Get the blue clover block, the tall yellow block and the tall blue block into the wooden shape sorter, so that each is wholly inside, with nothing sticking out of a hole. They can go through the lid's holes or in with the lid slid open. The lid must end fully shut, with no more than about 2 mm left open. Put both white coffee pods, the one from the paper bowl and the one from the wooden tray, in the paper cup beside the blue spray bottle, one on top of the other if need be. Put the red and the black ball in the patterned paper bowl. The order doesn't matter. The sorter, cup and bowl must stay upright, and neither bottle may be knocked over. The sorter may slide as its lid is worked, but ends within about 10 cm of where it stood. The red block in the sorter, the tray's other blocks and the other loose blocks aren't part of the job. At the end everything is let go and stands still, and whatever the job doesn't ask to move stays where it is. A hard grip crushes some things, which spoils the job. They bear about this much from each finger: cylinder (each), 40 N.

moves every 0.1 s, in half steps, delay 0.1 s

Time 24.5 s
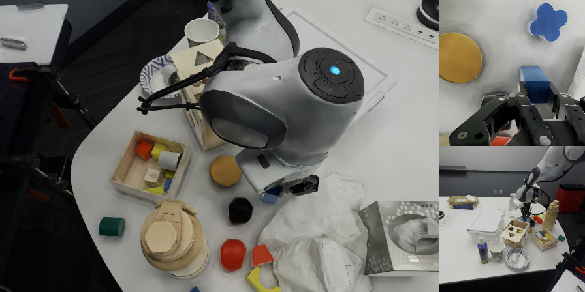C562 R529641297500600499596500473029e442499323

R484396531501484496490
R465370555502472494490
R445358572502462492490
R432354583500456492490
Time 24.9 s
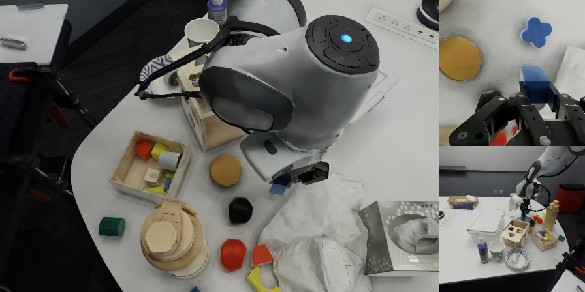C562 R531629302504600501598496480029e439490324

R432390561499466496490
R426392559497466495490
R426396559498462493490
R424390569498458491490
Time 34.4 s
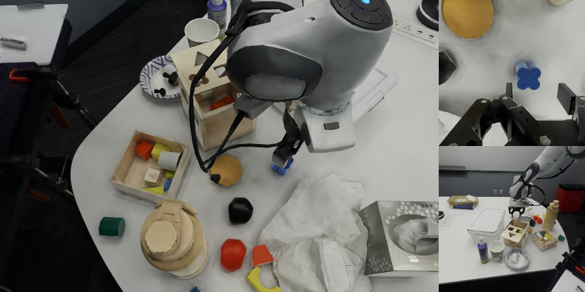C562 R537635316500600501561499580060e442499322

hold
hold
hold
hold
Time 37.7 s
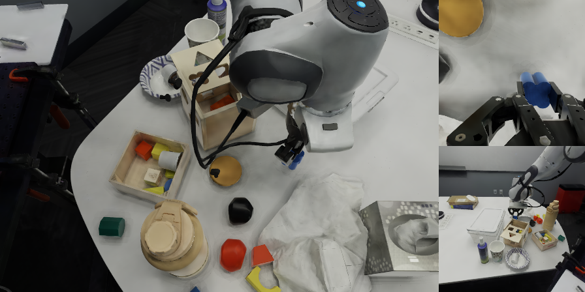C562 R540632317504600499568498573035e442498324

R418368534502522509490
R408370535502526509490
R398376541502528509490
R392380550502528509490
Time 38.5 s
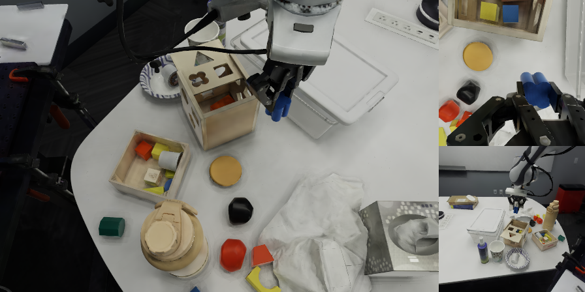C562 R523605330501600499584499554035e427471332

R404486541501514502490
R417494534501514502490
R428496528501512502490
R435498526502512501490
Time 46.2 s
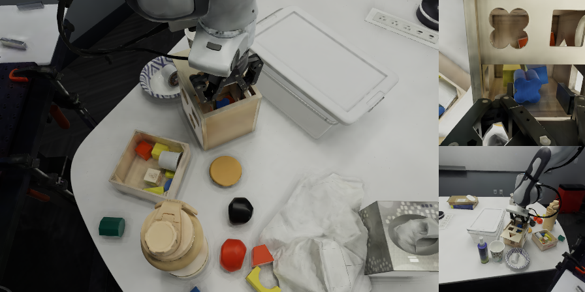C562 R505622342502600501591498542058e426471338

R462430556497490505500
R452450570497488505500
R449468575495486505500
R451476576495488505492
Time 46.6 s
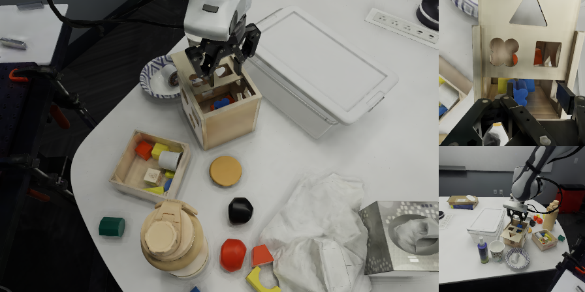C562 R501614353502600502588497548058e421465341

R455478575495490505492
R458478574495490505495
R459476576495490503500
R459476576495490503500
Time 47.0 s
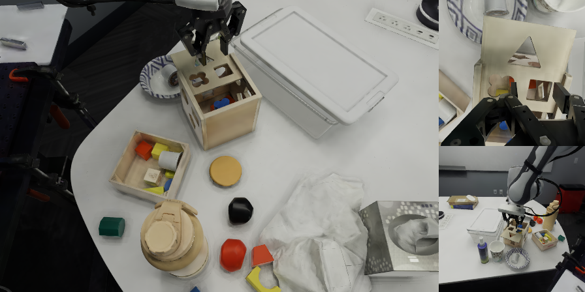C562 R496613366502600502584498555050e418464346

R459476578495490503500
R459480578495490503500
R459484578495490505500
R459496576495488505500
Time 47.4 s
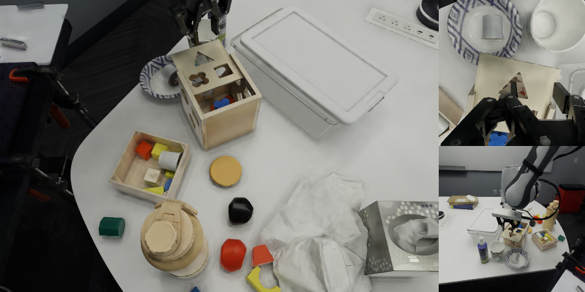C562 R491611379502600502579497561050e415463350

R462506573495486505500
R472530559495486503500
R480554544495486503500
R492574521495492503500
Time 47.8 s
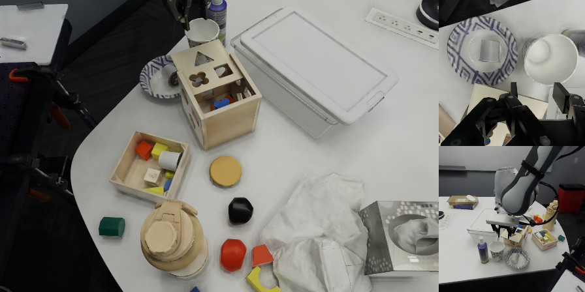C562 R485613390500600502574499568050e414464354

R506584508496494501500
R526566480
R540544457
R549522439
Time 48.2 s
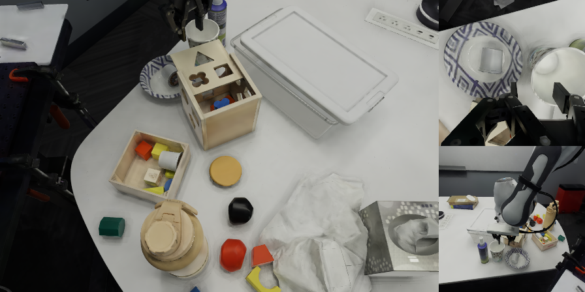C562 R484623389499600501572500569050e418469355

R555508428
R553504425
R549504426
R544504437
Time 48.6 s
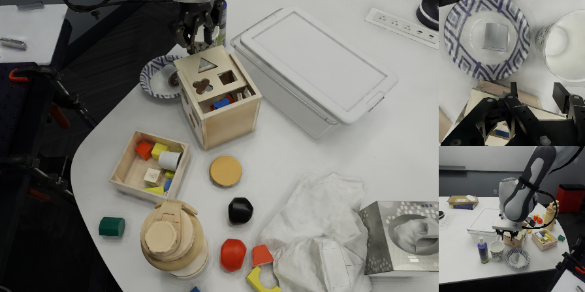C562 R490623378500600501572500569050e421470352

R537504448
R532504459
R528504466
R523506477
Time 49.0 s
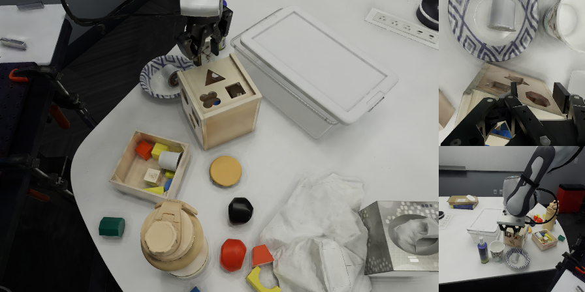C562 R493623371500600501572499569050e423470348

R518506486
R509504505
R503502521
R493468527498490499500
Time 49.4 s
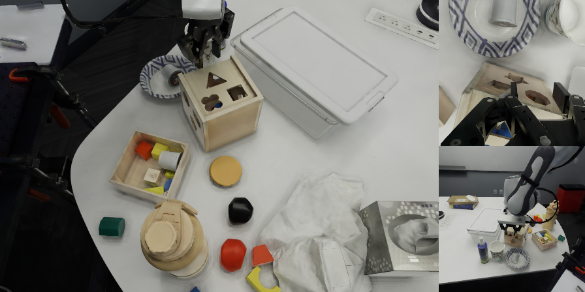C562 R493623370500600501572499569050e422469348

R486434529498484499500
R476414504498478501500
R462404473497474503500
R451420437495474503500
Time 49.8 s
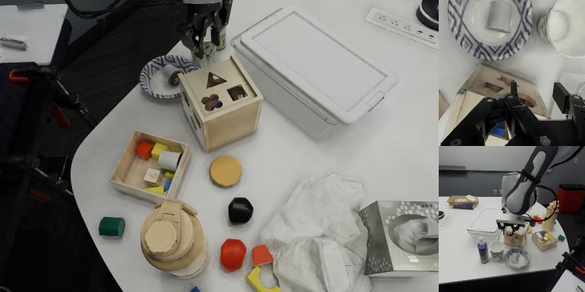C562 R493616374502600502566498575050e419466347

R447440413495476503500
R446464399495480503500
R451480396497480503500
R458486400498482501500
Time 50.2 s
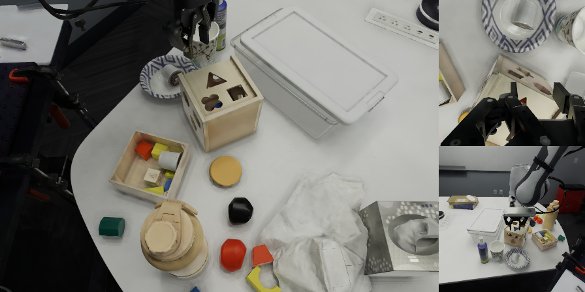C562 R487610362500600501557499582050e413459341

R462490403498482499500
R465490408498482499500
R466488410498482499500
R465488412498482499500
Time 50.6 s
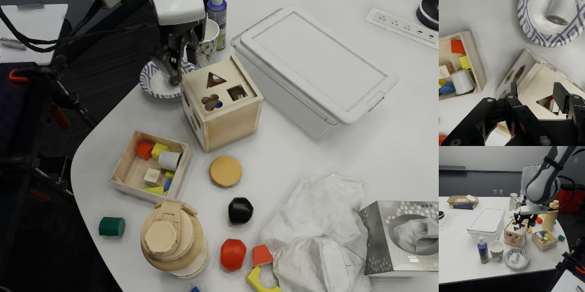C562 R482611348499600500550500586050e412456335

R467490413498482499500
R469498413501480498500
R471506414501480498500
R475520417501480498500
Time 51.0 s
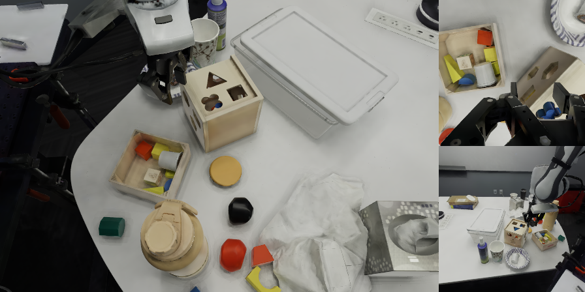C562 R477612335500600500542500591050e411455330

R478530420500480500500
R486546430498480499500
R493556440498482499500
R499552458498486499500
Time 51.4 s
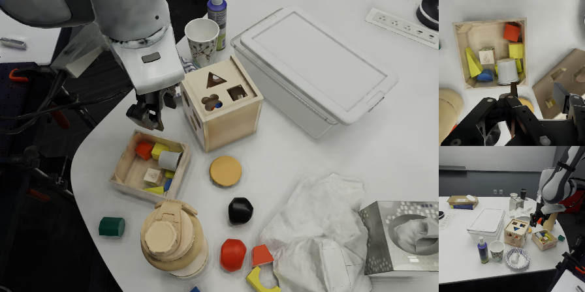C562 R474616323500600500534500594050e413456325

R502552468500488500500
R509548475500488500500
R512544478500490500500
R516540479500490500500
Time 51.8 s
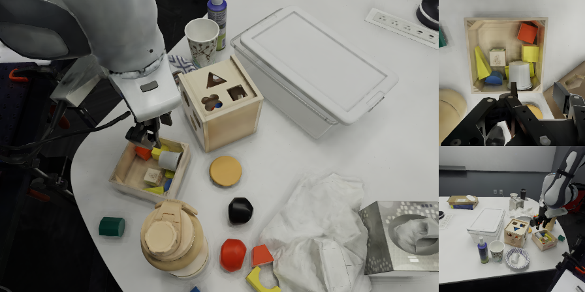C562 R472623319500600500529500596050e417460322

R517534484500492500500
R516530486500494500500
R516528488
R516526488500494500500
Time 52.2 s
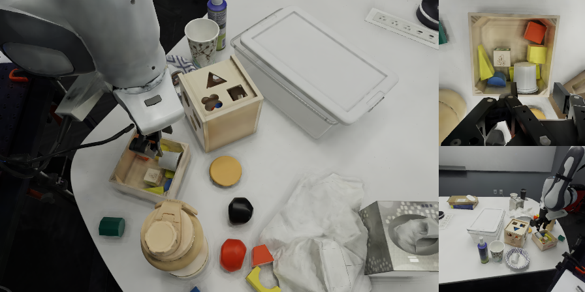C562 R472626317499600500527500596050e420463320

R516526488
R516526486
R516522488
R515516491
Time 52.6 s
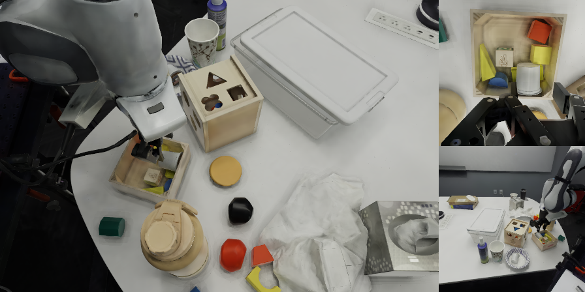C562 R472629316499600500525500597050e422464319

R516512496
R515508498
R514506495
R514506495
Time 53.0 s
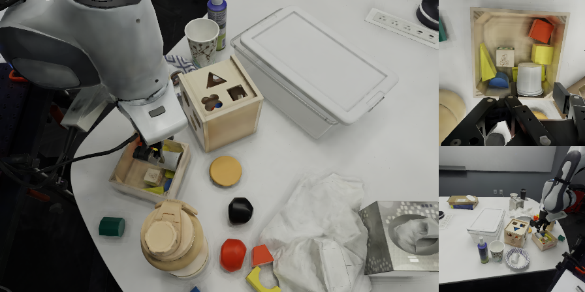C562 R473630316499600500525500597050e423465319

R512506495
R507506498
R502504499
R499502502
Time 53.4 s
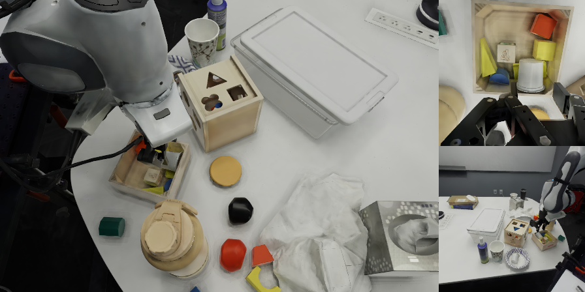C562 R474630315500600500524500597050e424466318

hold
hold
hold
hold
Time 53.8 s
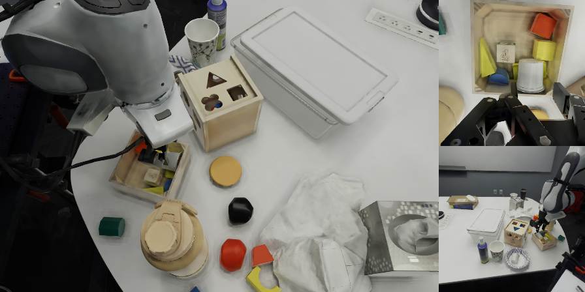C562 R474631315500600500524500597050e424467318

hold
hold
R498516499
R498532499
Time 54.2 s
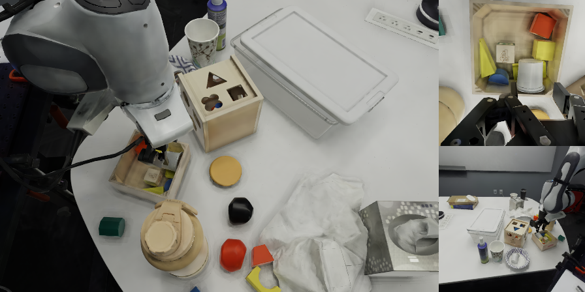C562 R474631315500600500525500597050e425467318

R498546499
R501554498
R504554499
R505548497
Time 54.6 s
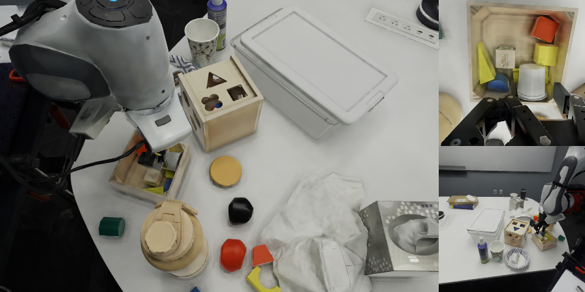C562 R473636315498600501525500597050e427470318

R507534498
R507526496
R507522496
R507522496
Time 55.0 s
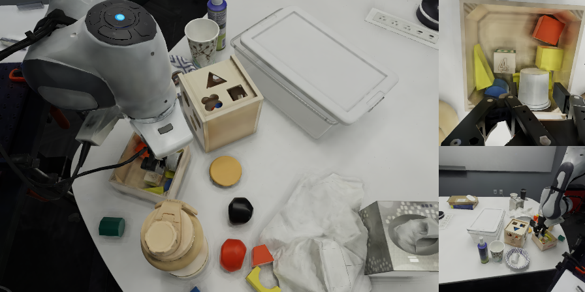C562 R473640315498600501525500597050e430474318

R505524495
R505526495
R505522495
R505516495
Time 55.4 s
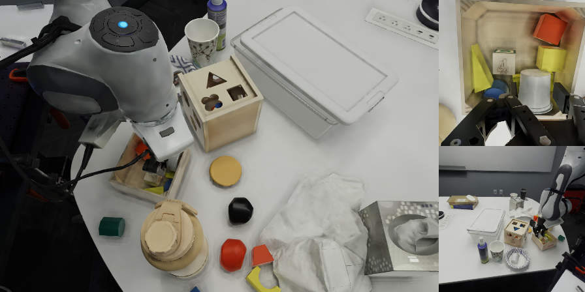C562 R473643315498600501525500597050e431476318

R505510495
R505508495
R503506495
R503504495
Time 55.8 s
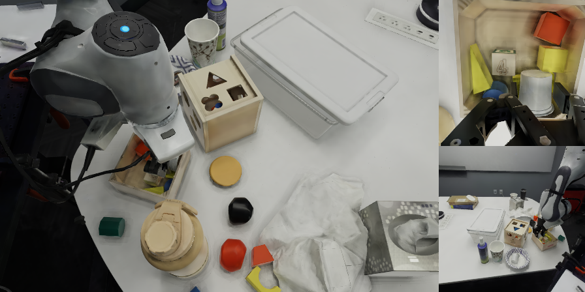C562 R473644315499600501525500597050e432477318

R501504496
R501502496
R499500496
hold
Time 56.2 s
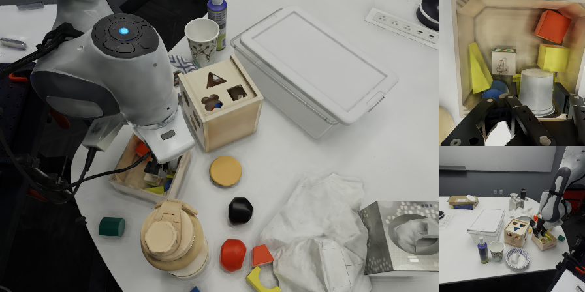C562 R474644315500600501525500597050e432478317

hold
hold
hold
hold
R499498502498500499460
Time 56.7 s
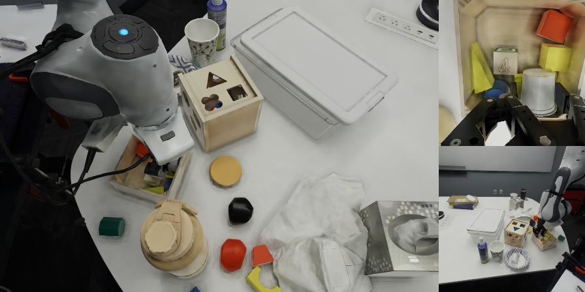C562 R474644315500600500525500597050e432478318

R499498502498500499460
R499498502500500500460
R498498501500500500460
R498498499500502500460
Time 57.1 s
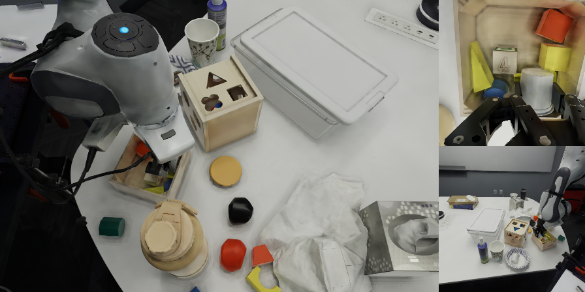C562 R474644315500600500524500597041e432478318

R498498499500502500460
R496480501
R494460500
R490420508500500500490
R486384513500498500490
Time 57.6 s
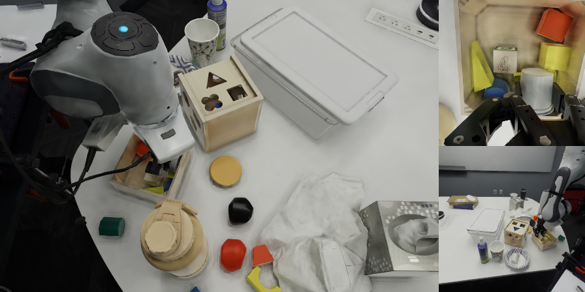C562 R474642315501600500524500597041e430475319

R484356535501488502490
R484338554501482504490
R485340573501474504490
R484350583501470504490
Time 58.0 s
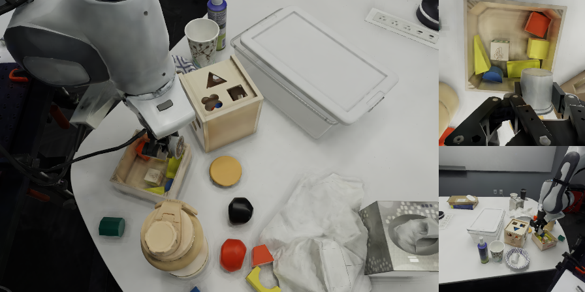C562 R476624320501600500519500598041e420463322

R484378585501470504490
R485404581499472504490
R490432578499472504490
R495452579499474504490
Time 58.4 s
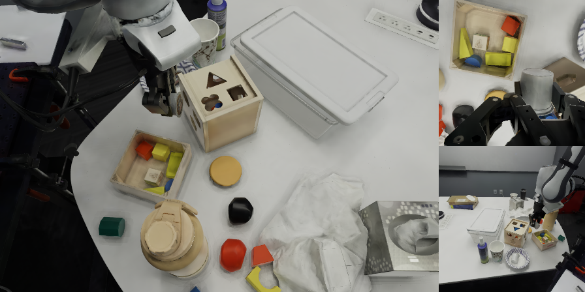C562 R476609334502600500506500600041e409453326

R501470583499476504490
R506482586499476504490
R514492589499478504490
R519500590499480504490
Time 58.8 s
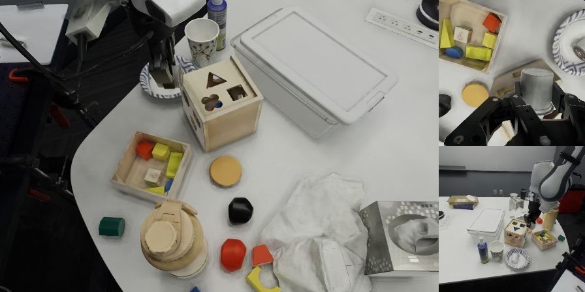C562 R477606346502600501495499600041e407452330

R523508591498480506490
R525516592498482506490
R527520592497482505490
R529522593497482505490
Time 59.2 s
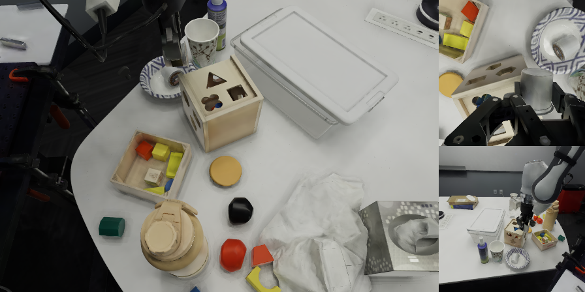C562 R480607360502600501485499599041e409454334

R529522593497482505490
R529522595499482504490
R529524593499482504490
R527524592497482503490
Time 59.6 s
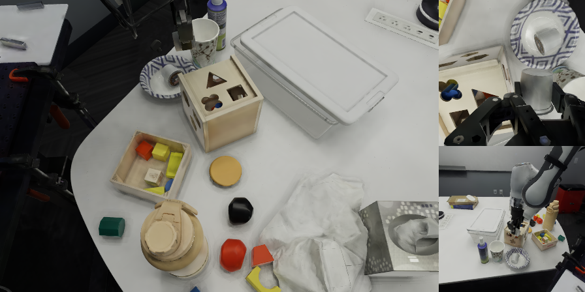C562 R483609374502600501476499597041e413458339

R527526592497482505490
R526528590497482505490
R521522568497488505490
R520522557497488503490
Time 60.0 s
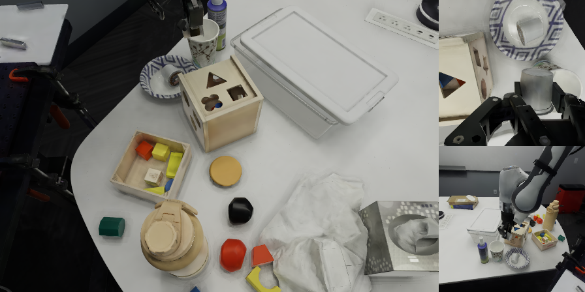C562 R486612386501600501468500595041e416462344

R518520548497490503490
R517518546497490503490
R513516543497492503490
R510512532497494503490
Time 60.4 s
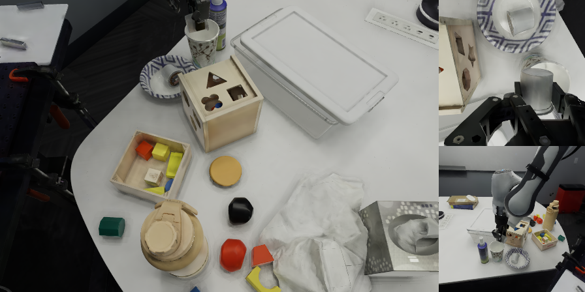C562 R488614393502600501464500593041e419466347

R509512527497494503490
R506510522497496505490
R506510522497496505490
R506510524499496504490
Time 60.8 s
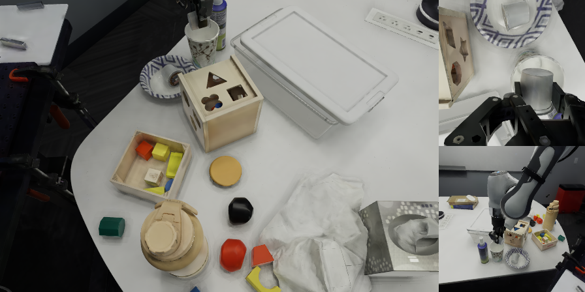C562 R488615396501600501462500592041e420468349

R506510524499494504490
R505510522497494503490
R504506518497496503490
R503504513497496503490
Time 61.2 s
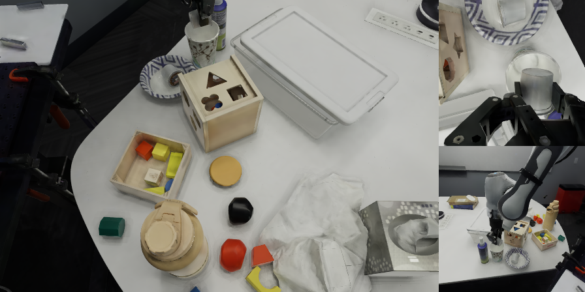C562 R489616398502600501461500592041e421469350

R502502507
R503502505
R501502502
R501502502
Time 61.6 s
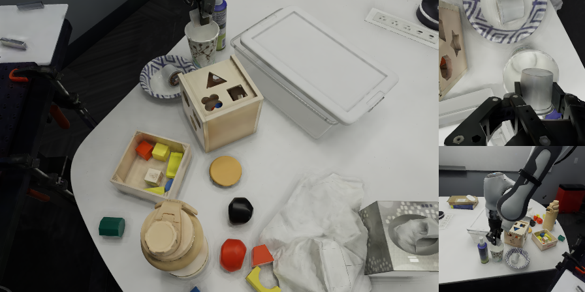C562 R489616399501600501460500592041e421469350

R501502504
R501502504
hold
hold
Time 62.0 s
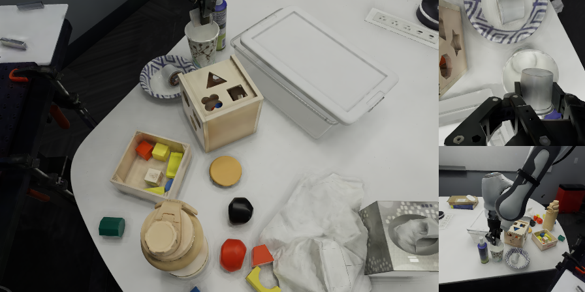C562 R489617400500600500459500591041e422470350

hold
hold
hold
hold
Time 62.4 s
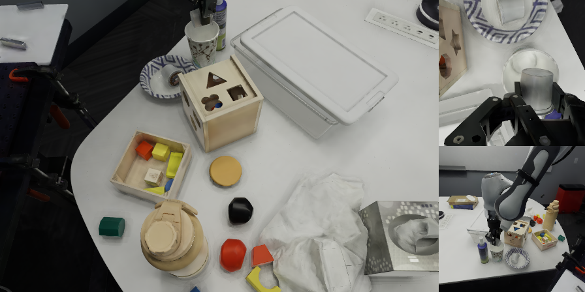C562 R490617399500600500459500591041e422471350

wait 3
R498514499
R498530499
R499542498
R500548500
R506544502
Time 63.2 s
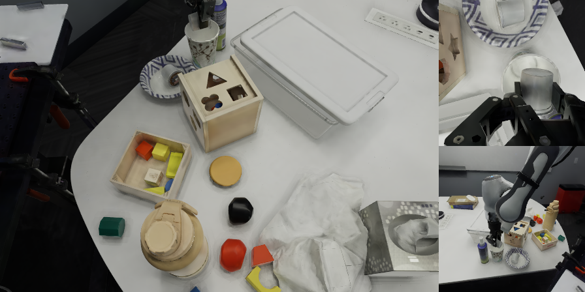C562 R488621399498600499459500591041e423472351

R512534503
R514526502
R514522502
R515522500
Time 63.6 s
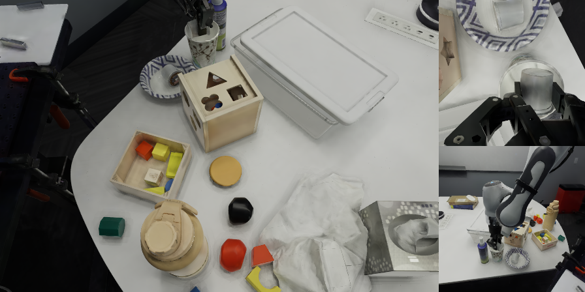C562 R487625399498600499459500591041e425475351

R513524499
R513524499
R512520501
R514514502
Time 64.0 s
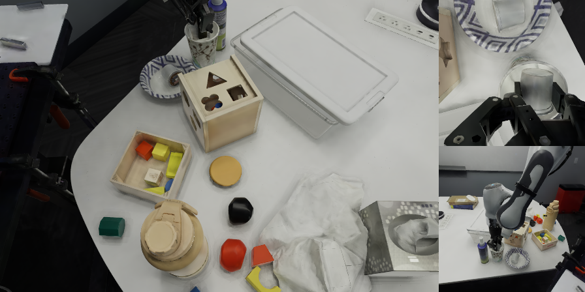C562 R487627399497600500460499591041e426476352

R514508502
R514506502
R513504499502500494514
R513504499502500494505
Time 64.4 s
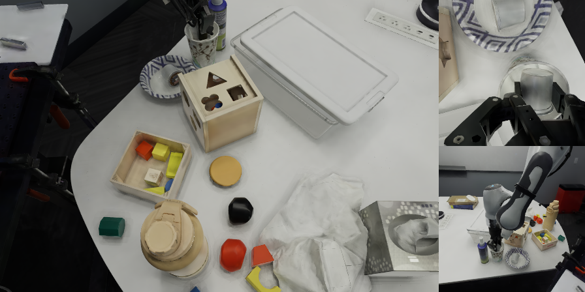C562 R488628399498600500460499591041e427477352

R508504500501500496505
R504504501
hold
hold
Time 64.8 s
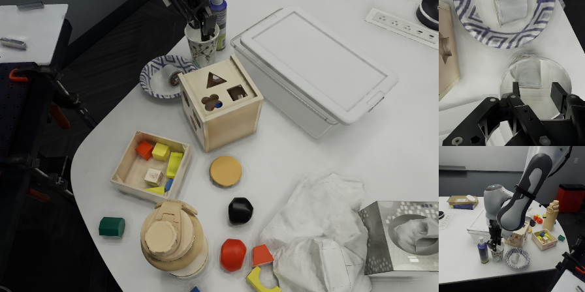C562 R489629399500600500459500591045e427478352

hold
hold
hold
R500482500500500500492
R500464500500500500492
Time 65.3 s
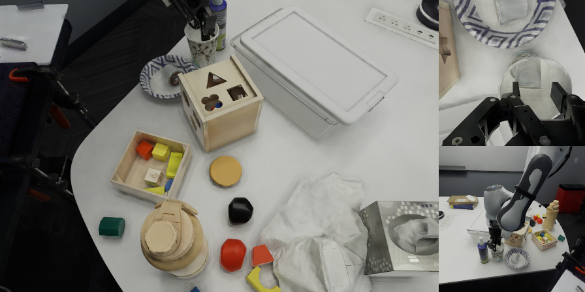C562 R489628399500600500459500591043e426477353

R494448500500510500495
R484436500500522500500
R466442489501534502500
R449452474501544504500
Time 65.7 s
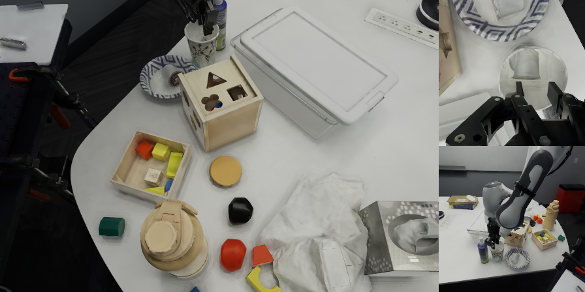C562 R491624401502600502467499594037e425475352

R437466458501550504500
R435474449501552502500
R433478447502552501500
R433480447504552501500
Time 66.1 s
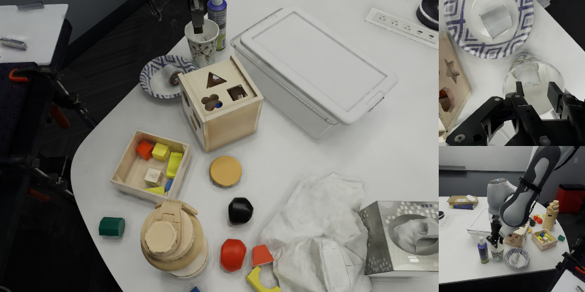C562 R485622396502600502491498600037e421470352

R433480447504554501521
R433480447504554501521
R437482448502554501518
R439484451502552501508
